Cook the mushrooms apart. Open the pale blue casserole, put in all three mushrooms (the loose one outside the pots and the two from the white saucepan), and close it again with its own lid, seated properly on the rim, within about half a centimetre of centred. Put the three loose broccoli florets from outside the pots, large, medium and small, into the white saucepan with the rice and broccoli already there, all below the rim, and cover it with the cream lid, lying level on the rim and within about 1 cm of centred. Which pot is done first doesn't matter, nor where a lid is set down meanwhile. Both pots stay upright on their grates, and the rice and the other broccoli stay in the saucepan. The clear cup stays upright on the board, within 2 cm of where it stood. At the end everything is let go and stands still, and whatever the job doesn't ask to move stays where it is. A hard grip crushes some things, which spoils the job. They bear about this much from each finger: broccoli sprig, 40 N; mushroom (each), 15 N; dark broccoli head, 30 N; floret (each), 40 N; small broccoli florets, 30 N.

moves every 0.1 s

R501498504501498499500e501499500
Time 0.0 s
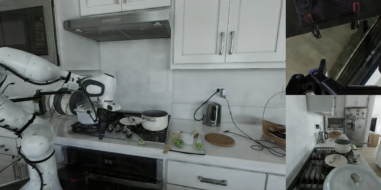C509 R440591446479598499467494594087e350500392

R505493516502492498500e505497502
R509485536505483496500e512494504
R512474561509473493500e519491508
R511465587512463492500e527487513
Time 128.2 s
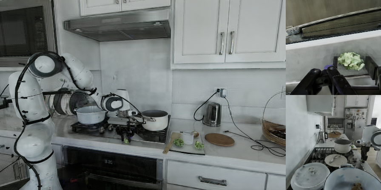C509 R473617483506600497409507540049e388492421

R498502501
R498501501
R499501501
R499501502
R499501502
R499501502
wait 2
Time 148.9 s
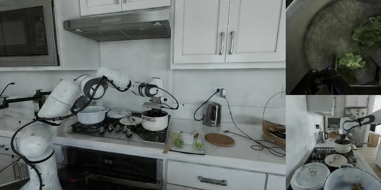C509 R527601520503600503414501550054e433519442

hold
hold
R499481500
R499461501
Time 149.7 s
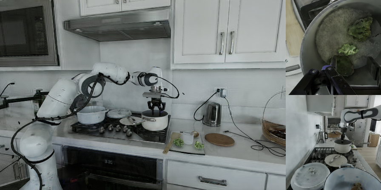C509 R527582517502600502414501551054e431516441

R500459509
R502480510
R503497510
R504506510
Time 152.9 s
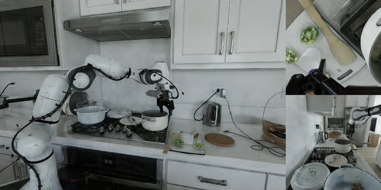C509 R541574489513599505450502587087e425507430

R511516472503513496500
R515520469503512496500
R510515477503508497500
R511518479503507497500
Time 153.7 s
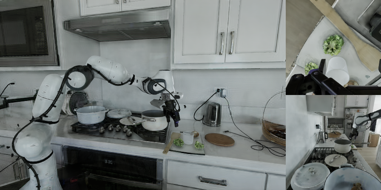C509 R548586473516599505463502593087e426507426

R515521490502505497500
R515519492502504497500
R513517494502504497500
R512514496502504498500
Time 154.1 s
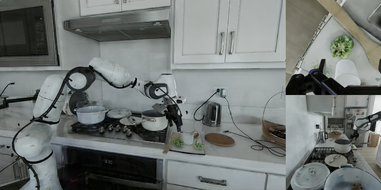C509 R552591468517598504467502594087e428508426

R510512498502503498500
R510510500502503498500
R509509500502503498500
R509509500502503498500
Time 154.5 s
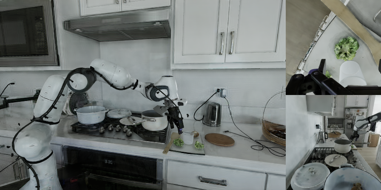C509 R553594466517598504468501595087e429509426

R509509500502503498500
R509508501502502498500
R507506503502502498500
R506504504502502498500
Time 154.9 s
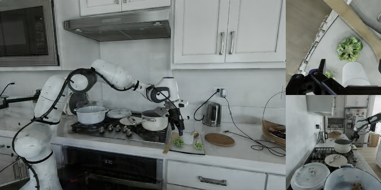C509 R554596464517598504470501595087e430509425

R506502505502501498500
R505502505502501498500
R505502505502501498500
R504502504
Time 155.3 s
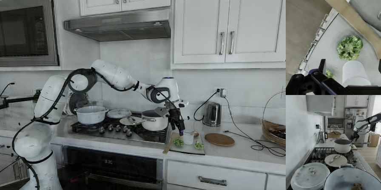C509 R555596465519598505470501595087e430510425

R502502504
R501501503
R500500502
hold
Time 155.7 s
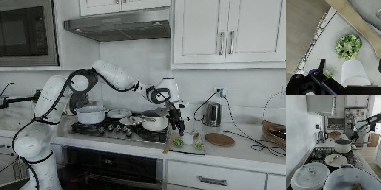C509 R556597466519598506471500596087e430510425

hold
hold
hold
R501507501500508501491
R502516502501516502491
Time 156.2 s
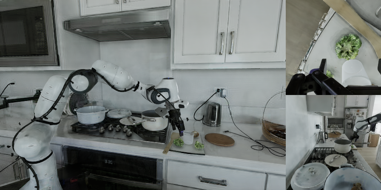C509 R556597466519598506472499596085e430510425

R504523502501522504493
R505528503500524504500
R508529504500525504500
R510527504499524504500
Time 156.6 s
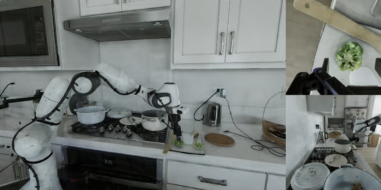C509 R555605466515599505499495600078e433513427

R512529503499517502500
R512532502498510501500
R510523501498504500460
R509513501498502500460
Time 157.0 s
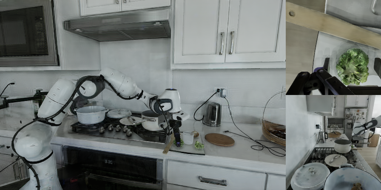C509 R556614467513599504510495599070e437517429

R508503501498501499460
R507497501498501499460
R506496501498500499461
R505497501498500499471
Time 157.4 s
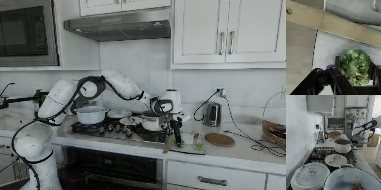C509 R557615467514599503511495599042e438518429

R503498501498500500473
R502500501499500500473
R501501500499500501473
hold
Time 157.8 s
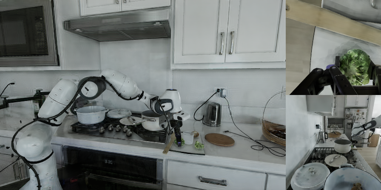C509 R558614468515599502511496599042e438518431

R499500498
R498500499
R498499499
R497484500
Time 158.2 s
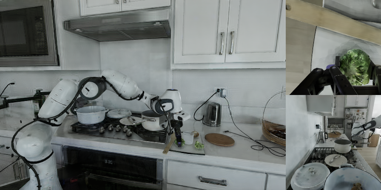C509 R558614467514599501511497599042e438518431

R496469500
R495456500
R493448499
R492459499
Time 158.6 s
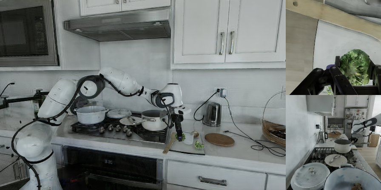C509 R559604467514599501511497599042e437517430

R492475499
R492490499
R493498499
R494500499
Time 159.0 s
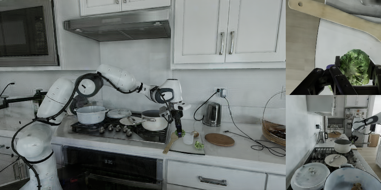C509 R558599467514599501511497599042e435515430

R494500499
R495500499
R495500499
R495499499
R496498499
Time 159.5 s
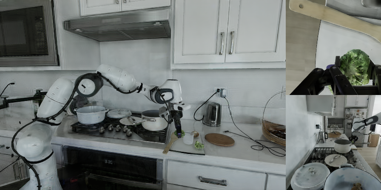C509 R557600467513599501511497599042e435515430

R497497500
R499498500
hold
hold
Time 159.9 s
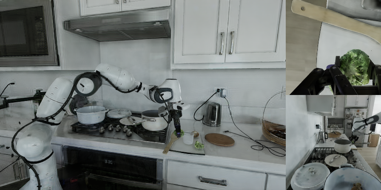C509 R556599467513599501511497599042e434514429

R502501501
R503501501
R503501501
R503501501
R502501501
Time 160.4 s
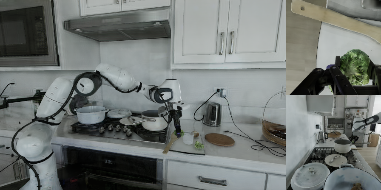C509 R556599467513599502511497599041e434514429

hold
hold
hold
R494483511500507500490
R487465522500514500490
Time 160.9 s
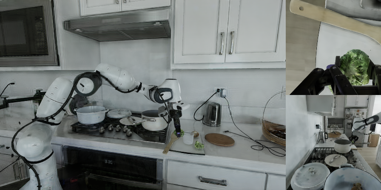C509 R556598468514599502513496599041e433514430

R481448531499520500490
R476437533498523501490
R473435532496525502490
R474438530495527502490
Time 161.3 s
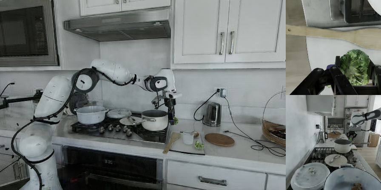C509 R549582482513599502533494594041e429511433

R478452528494525501490
R481465528494523501490
R484476525494521501490
R485486527494520501490
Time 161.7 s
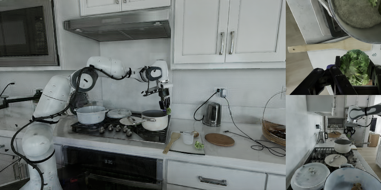C509 R540570493511599498551496586041e426510438

R487492529494519500490
R488497531494518500490
R488505532494518500490
R488510532494518499490
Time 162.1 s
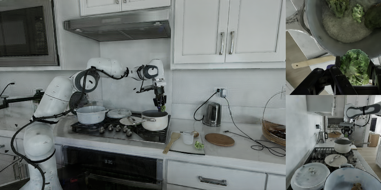C509 R534569504510599496562497578041e426512442

R491512527494516499490
R498523514494511499490
R503533503495508499490
R508540494495506499490
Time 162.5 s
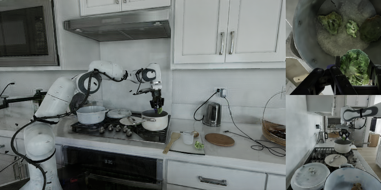C509 R530575513508599494569499572041e426515447

R509545491496505498490
R508543492496504498490
R505537493496503498490
R504529493497503498490
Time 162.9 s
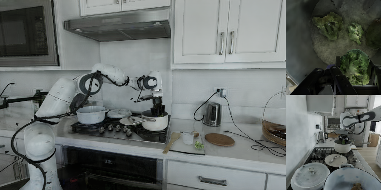C509 R531589512507599493571500571041e427516448

R504522493497503497490
R504517493497502497490
R504514493497502497490
R504511494497502498490
